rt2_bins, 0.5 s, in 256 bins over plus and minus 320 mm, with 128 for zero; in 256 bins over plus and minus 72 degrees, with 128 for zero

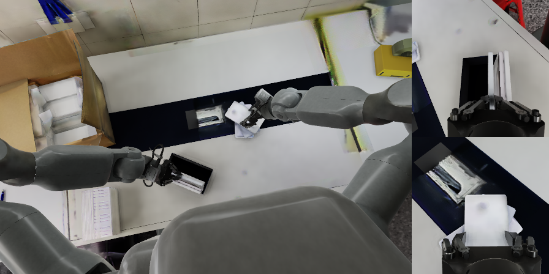R 471 -244 33, 25 26 -93, 72 -70 0, 72. L 271 61 72, -9 -49 -87, -82 53 -22, 10. Camera 113 -4 1081, 28 -5 -96, -19 -98 0

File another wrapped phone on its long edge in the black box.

0 128 128 130 128 128 128 87 127 128 130 128 128 127 184
